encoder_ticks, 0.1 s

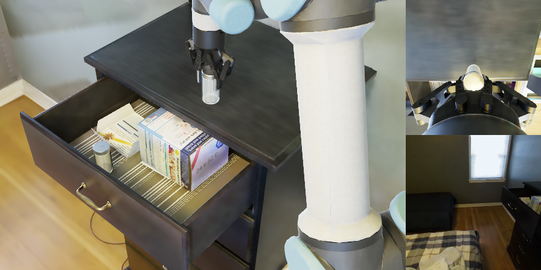R joints -209 -65 99 -124 -90 59, 593 -180 94, -1 0 -100, -100 -3 1, 42. Camera -62 564 818, 50 -55 -67, -74 -67 0
-333,1313,3173,635,1022,2720,42

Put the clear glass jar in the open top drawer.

-216,1293,3206,623,1023,2837,24
